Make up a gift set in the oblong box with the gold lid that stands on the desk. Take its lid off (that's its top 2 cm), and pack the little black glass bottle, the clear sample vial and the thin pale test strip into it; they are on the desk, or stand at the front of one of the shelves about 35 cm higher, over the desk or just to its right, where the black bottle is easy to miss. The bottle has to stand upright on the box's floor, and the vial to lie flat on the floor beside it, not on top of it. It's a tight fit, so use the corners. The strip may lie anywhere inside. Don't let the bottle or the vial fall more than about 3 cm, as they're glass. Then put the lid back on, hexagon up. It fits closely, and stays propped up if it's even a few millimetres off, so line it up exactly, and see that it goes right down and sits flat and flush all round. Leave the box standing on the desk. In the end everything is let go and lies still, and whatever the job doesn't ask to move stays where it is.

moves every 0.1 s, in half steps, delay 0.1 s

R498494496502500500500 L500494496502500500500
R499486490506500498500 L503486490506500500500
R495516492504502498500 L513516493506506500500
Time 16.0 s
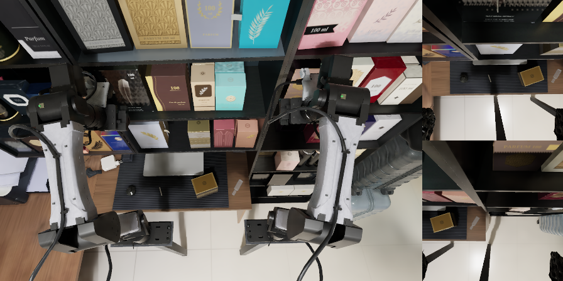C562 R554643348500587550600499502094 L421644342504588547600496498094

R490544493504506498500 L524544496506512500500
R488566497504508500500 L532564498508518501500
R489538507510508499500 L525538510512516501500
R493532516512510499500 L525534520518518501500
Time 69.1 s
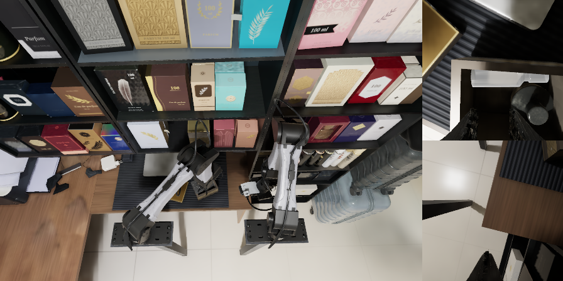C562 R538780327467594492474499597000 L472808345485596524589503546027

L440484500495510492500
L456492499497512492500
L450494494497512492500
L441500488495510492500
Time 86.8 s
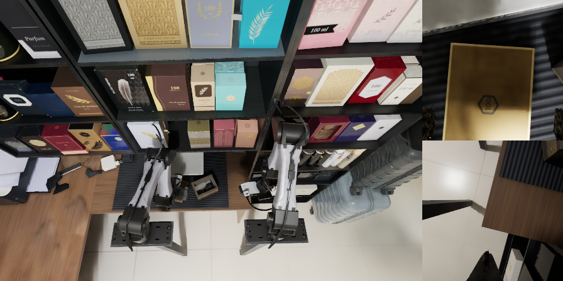C562 R538780327467594492474499597000 L443819343512587547598498479093

L501506516514508495500
L501506518514506495500
L499506518512506495500
L499504516512504495500
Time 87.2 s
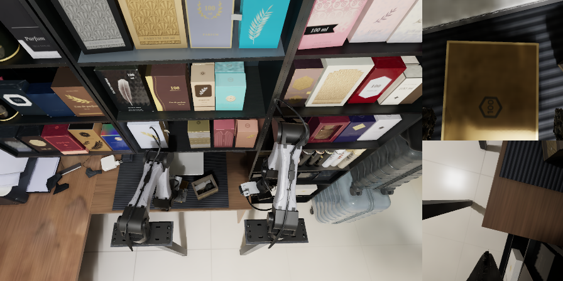C562 R538780327467594492474499597000 L442822343514586549597498475093

L501498518510504497500
L503494516510504497500
L505490516508502497500
L505490514508500497500
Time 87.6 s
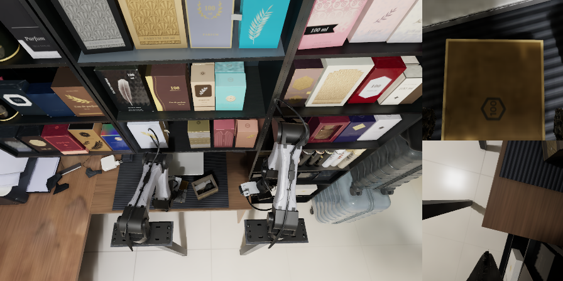C562 R538780327467594492474499597000 L442823343515586550596499474093

L503490514508500497500
L503490516508500497500
L503492514508500497500
L501494508506500496500
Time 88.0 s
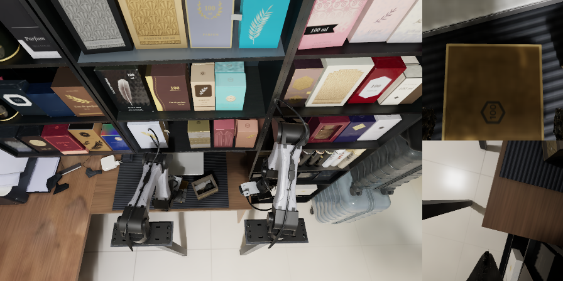C562 R538780327467594492474499597000 L442823345516584552596498473093

L500496504
hold
hold
hold
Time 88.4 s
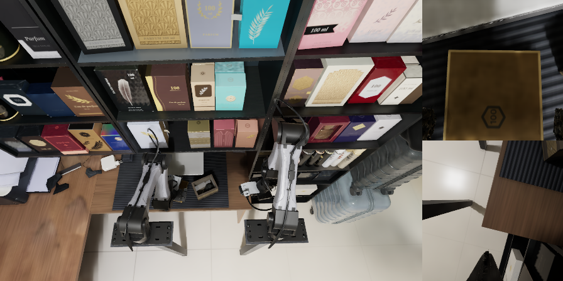C562 R538780327467594492474499597000 L442822345517583553596498473093

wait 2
L500508500
L498514500
L496518496
L496514494
L498508494
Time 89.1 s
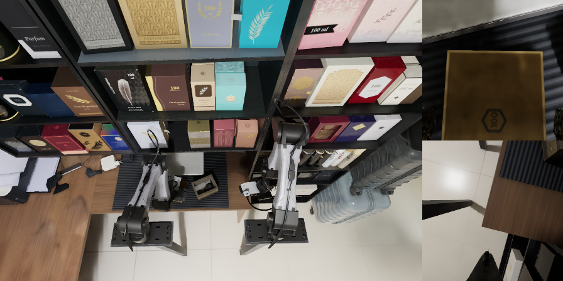C562 R538780327467594492474499597000 L442824346517582554596498474093

L500506494
L501506492
L501506492
L501506490
L501504492
L501504492
L501504492
L500504494
L500504494
L500504496
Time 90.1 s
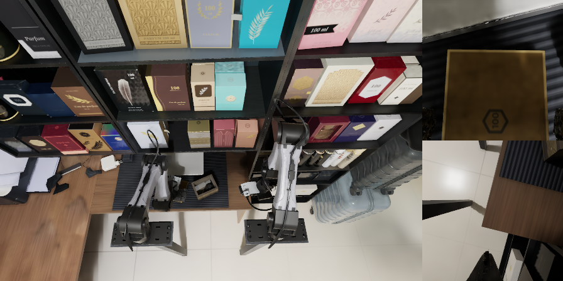C562 R538780327467594492474499597000 L442824345517583554596498474093

hold
hold
hold
hold
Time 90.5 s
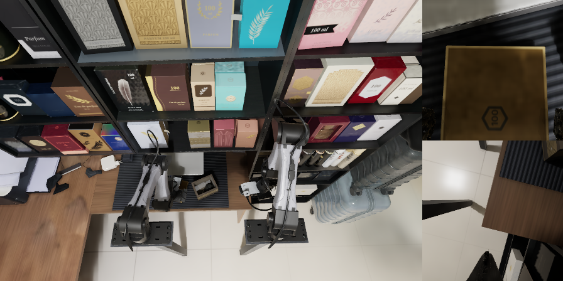C562 R538780327467594492474499597000 L442825345516583553596498474093

hold
L500506500502498500500
L500512500
L500512500
L498512504
L500512506504498500500
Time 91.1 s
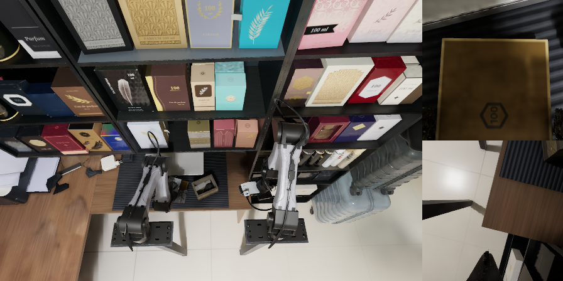C562 R538780327467594492474499597000 L442827344516583553596498474093

L500512506
L498508502
hold
L500498506
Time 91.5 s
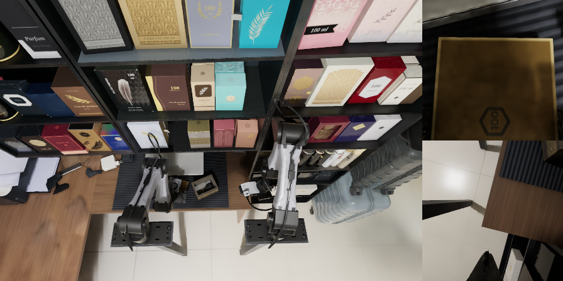C562 R538780327467594492474499597000 L442829344517583554596498474093

L500498504
hold
L498498504
L500498504
L500498504
L498498504
L498498504
L498498504
L498498504
L498498504
L498498504
L498498504
L500498504
L500498504
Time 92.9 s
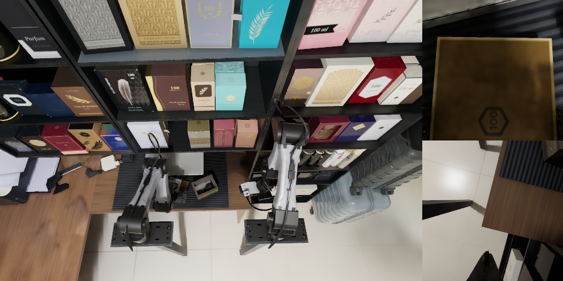C562 R538780327467594492474499597000 L442829344516583554597498474093

L500498504
L500498504
L500498504
L500498504
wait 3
L500498502502500500495
L500498502502500500495
L500498502502500500494
L500498502502500500494
L500498502502500500494
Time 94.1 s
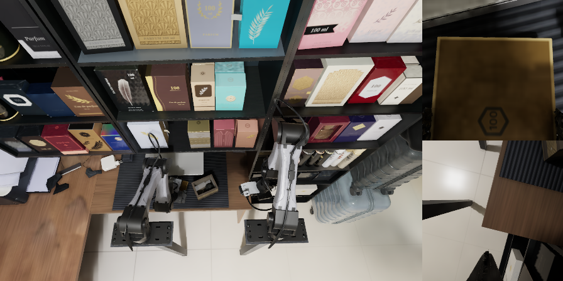C562 R538780327467594492474499597000 L442829344516583554597498474088

L500498502502500500495
L500498502502500500495
L501492516504500500507
L502486528506500498500
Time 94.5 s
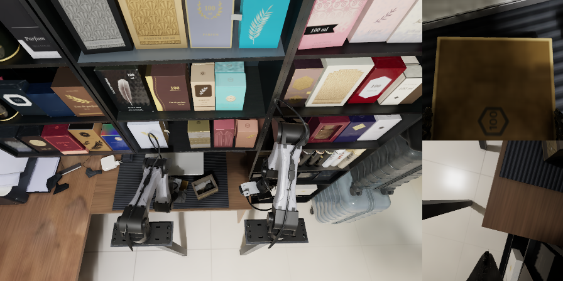C562 R538780327467594492474499597000 L442828345516582555597498474087

L502452526502506500500
L502416524500512500500
L502382524500528500500
L504370528502542498500
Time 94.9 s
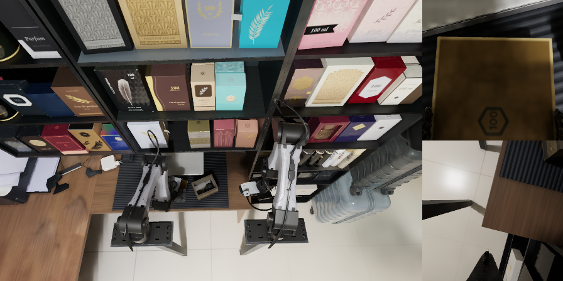C562 R538780327467594492474499597000 L441822345516584552596498472087

L516380523504554496500
L532394506500564496500
L565426487494568496500
L588452472488570495500
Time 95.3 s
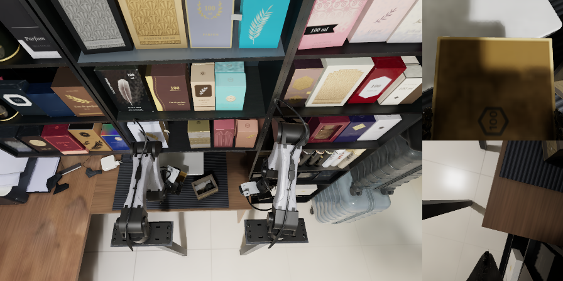C562 R538780327467594492474499597000 L441801351527582551587502451087

L574478469488552495500
L585492462486550493500
L587498462484546493500
L586498468484542495500
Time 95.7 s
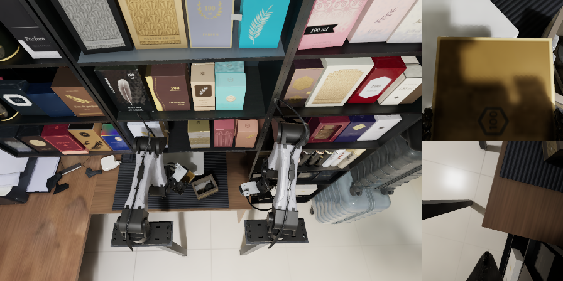C562 R538780327467594492474499597000 L452800349537583542574501433087

L590500476488542493500
L579500484488538493500
L567502485488534493500
L551502482488526495500
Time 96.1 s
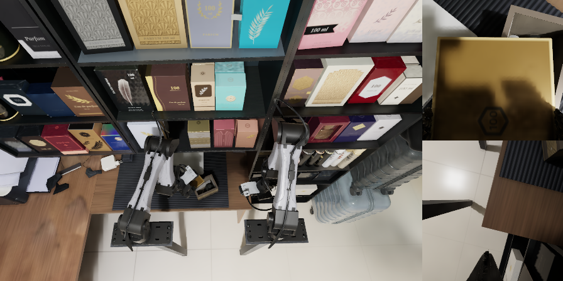C562 R538780327467594492474499597000 L462801347543584533562499422087

L541504481488522495500
L535508482488520495500
L531510484490518495500
L528512478488518495500
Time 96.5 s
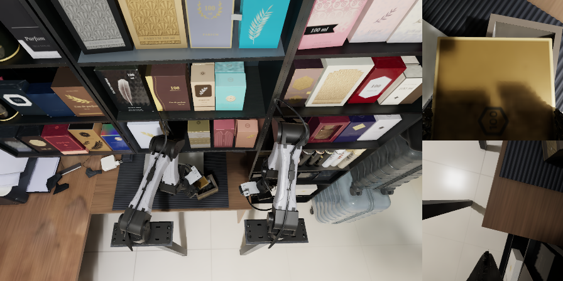C562 R538780327467594492474499597000 L467802348545584529556499417087

L524516468486516495500
L521520461484516497500
L521524459484516497500
L517526455484516497500
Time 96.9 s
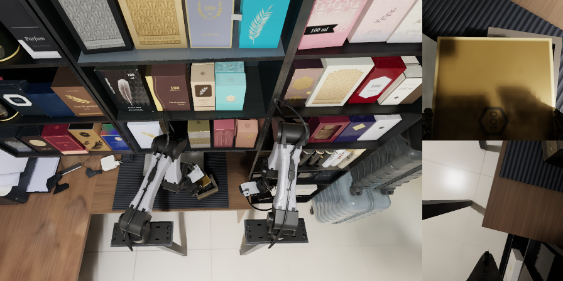C562 R538780327467594492474499597000 L470803350546584529553500415087

L511524453482514497500
L508522450482512497500
L505518452482510497500
L505516454484510497500
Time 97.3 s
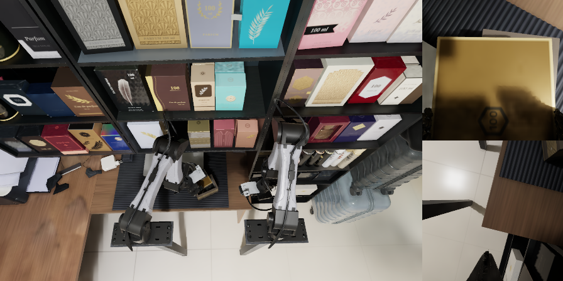C562 R538780327467594492474499597000 L471804349547584527551499414087

L505516456484510497500
L505516456484510497500
L503514460486508497500
L502510472490506497500
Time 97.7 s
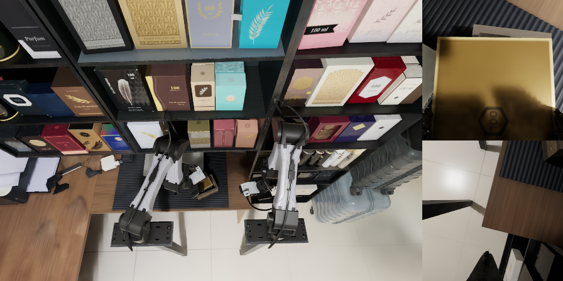C562 R538780327467594492474499597000 L471805346548585522549495413088

L503504486494502498500
L502500496
hold
hold
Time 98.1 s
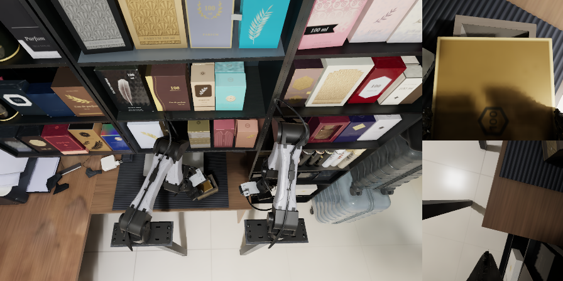C562 R538780327467594492474499597000 L472806343549585519547492412088

L500498504
hold
hold
hold
L500498504
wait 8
L511502509504504500500
L519504513506506498500
L525506516508508499500
L517508509506506500500
L512512501
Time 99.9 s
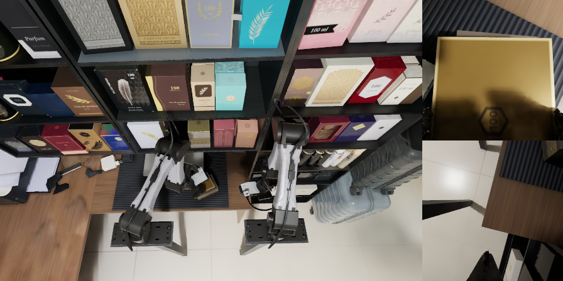C562 R538780327467594492474499597000 L475806346551584520545494411088

L508514499502504500500
L510514501504504500500
L510514503504504500500
L512512503504506500500
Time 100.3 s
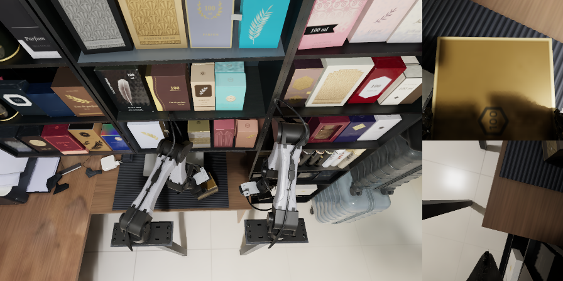C562 R538780327467594492474499597000 L477806347552583520543496410088

L510510503504506500500
L504510500
L500510494
L499510492
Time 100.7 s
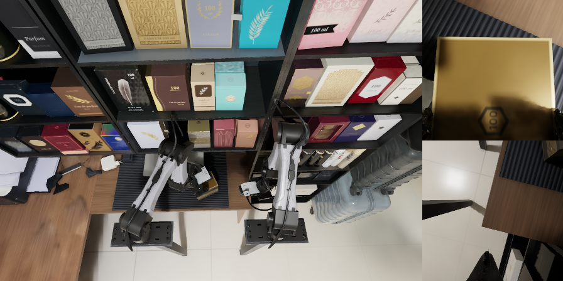C562 R538780327467594492474499597000 L479807348553582521542497409088

L497510492
L497510492
L497508492
L498504496
hold
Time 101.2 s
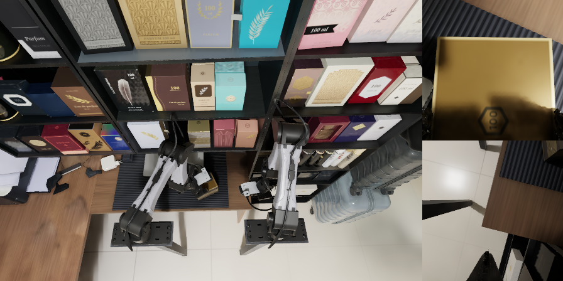C562 R538780327467594492474499597000 L478808347552583520541496409088

hold
hold
L500504500
L500508500
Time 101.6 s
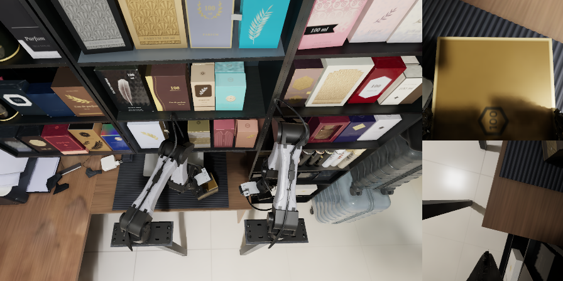C562 R538780327467594492474499597000 L478808347552583520540497409088

L500514500
L500514498
L500514498
L500514498
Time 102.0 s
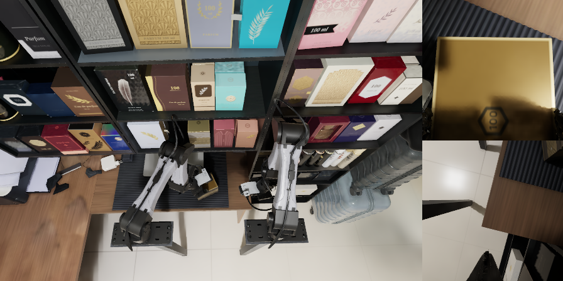C562 R538780327467594492474499597000 L478810348552583521540497409088

L498510498
L498506496
L498502496
L498502496
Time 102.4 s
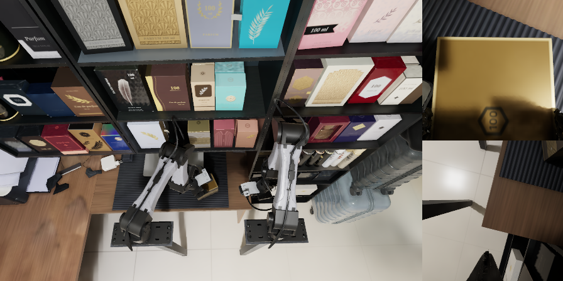C562 R538780327467594492474499597000 L479811348553582521540497408088

L498502496
L498502496
L498502496
L498502496
L498502496
L498502496
L498502496
L498502498
L498502498
L498502496
L498502496
L498502496
L498502498
L498502498
L498502498
hold
L498502496
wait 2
L498502498
hold
L500500500
L502498504502500500500
L502498504502500500514
L502498504502500500506
L502498504502500500505
L505494510
L505492510
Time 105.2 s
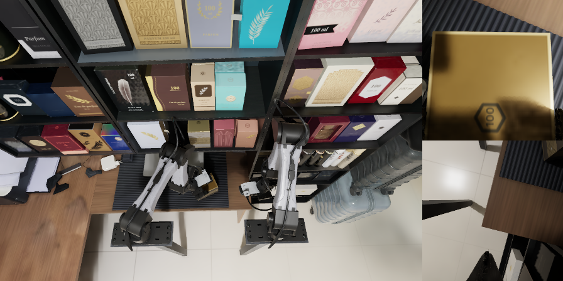C562 R538780327467594492474499597000 L478812347552583520540497408093

L505492510
L508484523504500498500
L514476533508500497500
L512446525506500496500
L513416517504502498500
L514384497502504498500
L518372479500508500500
L513412483500506500500
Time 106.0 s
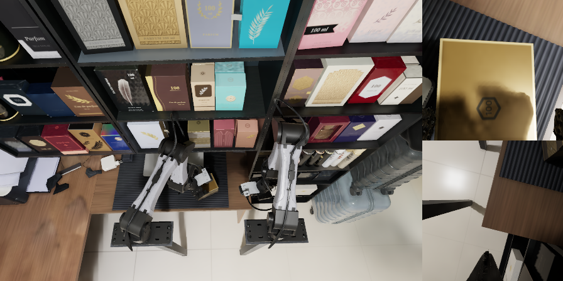C562 R538780327467594492474499597000 L479799343552584517538495408093

L508452499
L502486506500498498500
L498494506
L499494508500498500500
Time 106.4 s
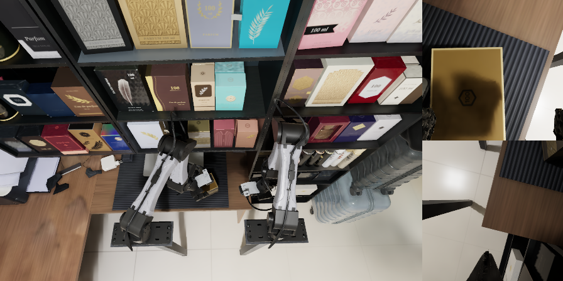C562 R538780327467594492474499597000 L479795340552584515536495407093

L499494508
L499494510
L497494508
L498494506
L498494506
L499494508
L501494508
L501494508
L501492510
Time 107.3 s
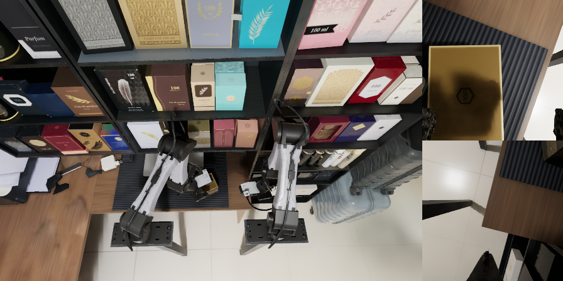C562 R538780327467594492474499597000 L479795339551585514536494407093

L503492510
L503492510
L503494510
L501496508
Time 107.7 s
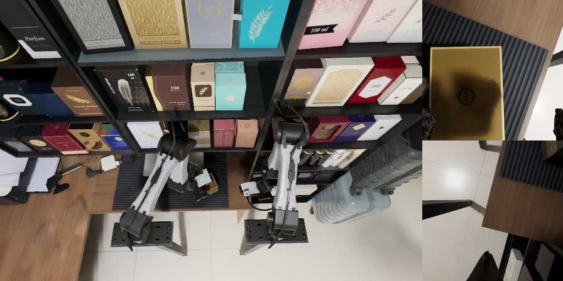C562 R538780327467594492474499597000 L479795340551584515536494407093

L500498504
hold
hold
hold
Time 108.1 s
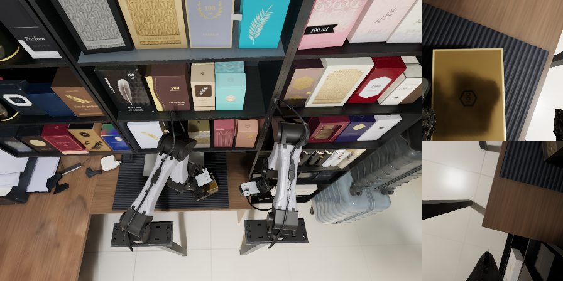C562 R538780327467594492474499597000 L479795341551584515536494407093

hold
hold
hold
hold
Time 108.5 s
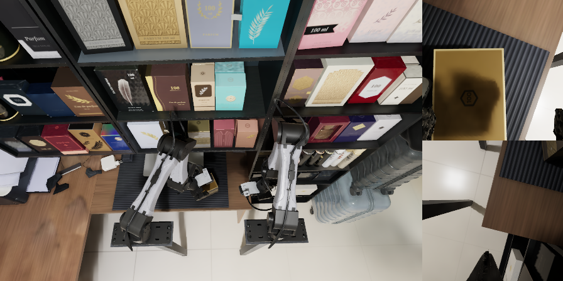C562 R538780327467594492474499597000 L479794341551584515536494407093

hold
hold
hold
hold
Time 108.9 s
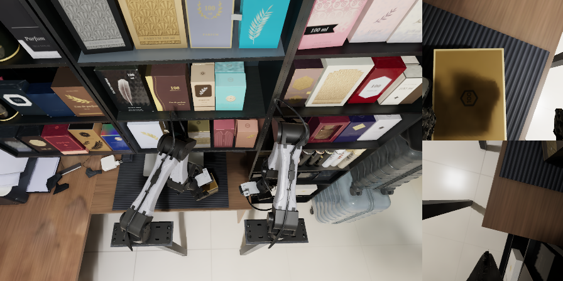C562 R538780327467594492474499597000 L479794341551584515536494407093

done
